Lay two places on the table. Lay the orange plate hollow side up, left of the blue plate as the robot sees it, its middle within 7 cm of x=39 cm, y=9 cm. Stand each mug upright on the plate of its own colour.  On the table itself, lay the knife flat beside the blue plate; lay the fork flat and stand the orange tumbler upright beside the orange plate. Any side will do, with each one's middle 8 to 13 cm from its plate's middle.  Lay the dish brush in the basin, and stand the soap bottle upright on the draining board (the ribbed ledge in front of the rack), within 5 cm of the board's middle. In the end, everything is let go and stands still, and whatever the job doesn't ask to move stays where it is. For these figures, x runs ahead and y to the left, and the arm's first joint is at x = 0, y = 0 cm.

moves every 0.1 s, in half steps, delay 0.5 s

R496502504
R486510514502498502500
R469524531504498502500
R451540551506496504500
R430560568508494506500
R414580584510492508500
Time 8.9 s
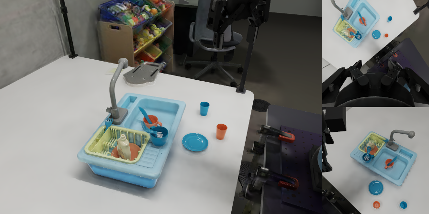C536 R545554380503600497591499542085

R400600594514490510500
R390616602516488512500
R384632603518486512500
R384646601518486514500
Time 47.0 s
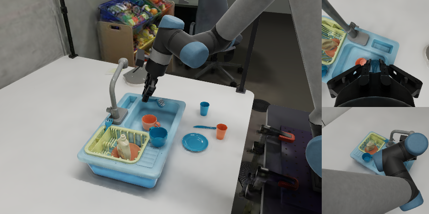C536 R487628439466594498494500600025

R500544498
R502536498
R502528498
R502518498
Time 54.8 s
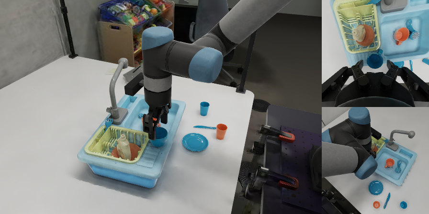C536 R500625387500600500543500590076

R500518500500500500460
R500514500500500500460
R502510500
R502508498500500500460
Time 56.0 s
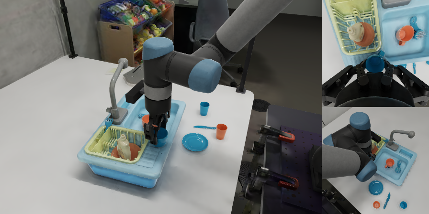C536 R500630387500600500543500590054

R498466502
R496476502
R496484502
R496488502
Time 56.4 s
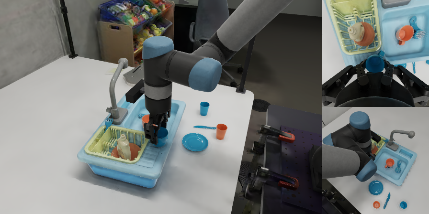C536 R501629387500600500543500590054

R496490502
R496492502
R498494502
R498496502
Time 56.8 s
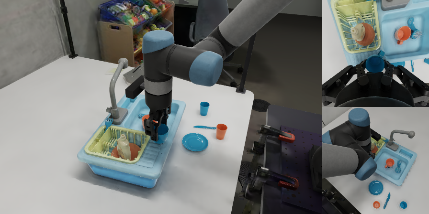C536 R501626386500600500543500590054

hold
hold
hold
hold
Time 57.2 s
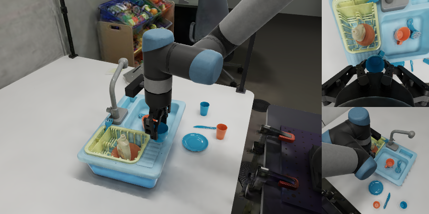C536 R501625387500600500543500590054

R520506520
R568512568
R633522619
R694528656
R671524634
R683524622
R654518592
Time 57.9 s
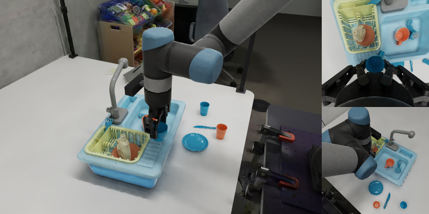C536 R500624387500600500543500590054

R615514565
R577510542
R545506523
R526504515
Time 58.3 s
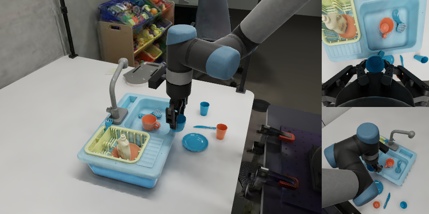C536 R518627402500600500542500591054

R516502508
R510502506
R504500504
hold
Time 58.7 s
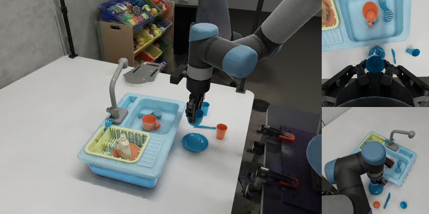C536 R532629410500600500542500591054

hold
R496500498
R496500498
R496500498
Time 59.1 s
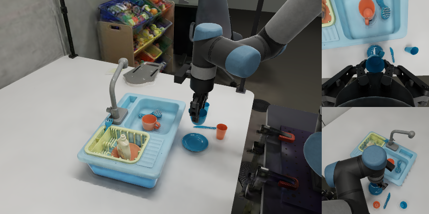C536 R535629412500600500543500590054

R496500498
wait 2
R498500496
R498502496
R498514496
R500526498
R500536498
R500544498
R502548498
R502550498
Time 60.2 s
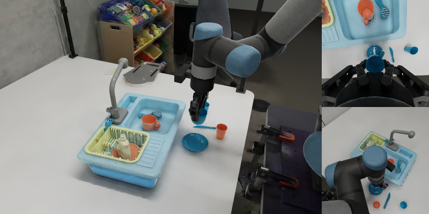C536 R535629412500600500543500590054

R502552498
R502540498
R502540496
R502540496
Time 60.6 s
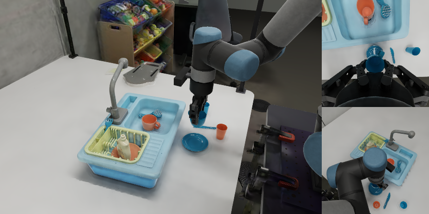C536 R535633412500600500543500590054

R502544496
R502548496
R504550496
R504552496
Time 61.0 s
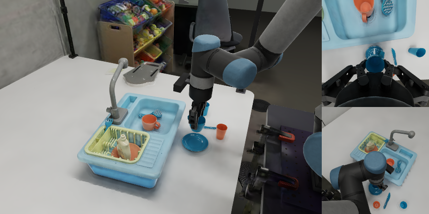C536 R534638412500600500543500590054

R504552496
R504540498
R502540498
R502540498
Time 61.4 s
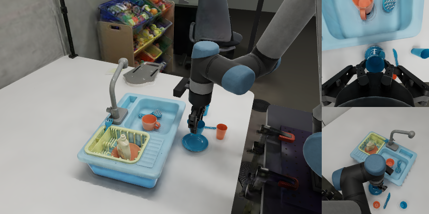C536 R534643412500600500543500590054

R502542498
R502536498
R502530500
R502520500
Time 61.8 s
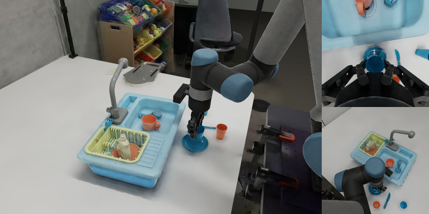C536 R535649412500600500543500590054

R502514500
R500510500500500500517
R500506500500500500517
R500504502500500500517
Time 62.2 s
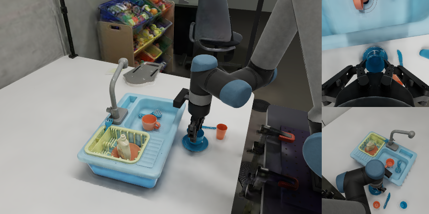C536 R535653412500600500543500590054

R500502502500500500517
R500502500500500500516
hold
R502490500
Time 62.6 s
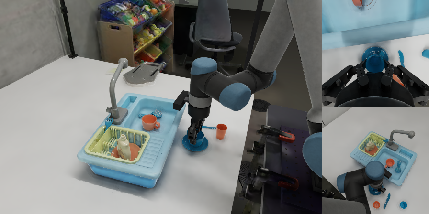C536 R535655412500600500543500590054

R502476500
R502464500
R502456500
R502462500
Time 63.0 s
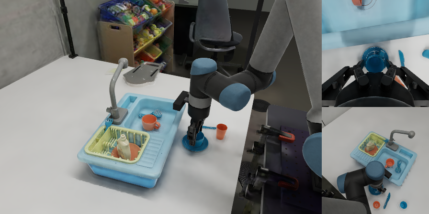C536 R535656412500600500543500590070

R502458500
R502456500
R502454500
R502450500
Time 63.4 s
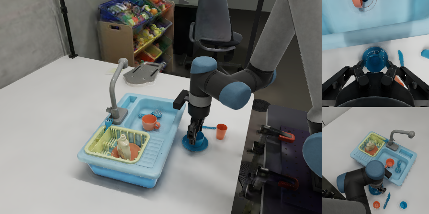C536 R535654412500600500543500590070

R502454500
R502454500
R502452500
R502450500
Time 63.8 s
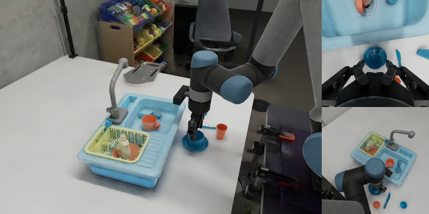C536 R535649412500600500543500590070

R502448500
R500452502
R500464502
R500476502
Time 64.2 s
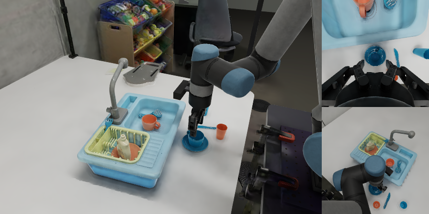C536 R535644412500600500543500590070

R500484502
R500490502
R500492502
R500494502
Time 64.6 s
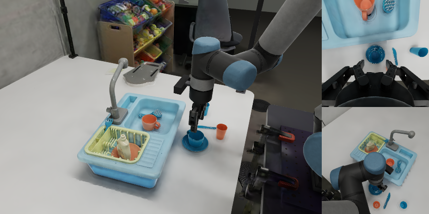C536 R535638412500600500543500590070

R500496502
hold
hold
hold
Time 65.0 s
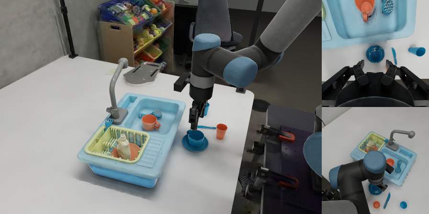C536 R535637412500600500543500590070

hold
hold
R496500500
R478496499500504500500
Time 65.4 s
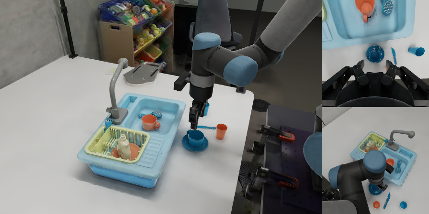C536 R535636412500600500543500590070

R450490497500510500500
R414482490500516500500
R380476481500524498500
R349468469500528498500
R325460452498532498500
R307452434498536500500
R300446413498538500500
R298442395500538500500
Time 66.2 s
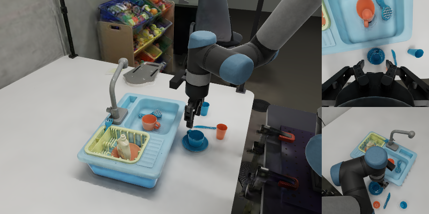C536 R530634412500600500546500589070

R307442382500536500500
R323444376500534498500
R347448376500530498500
R377456389498526498500
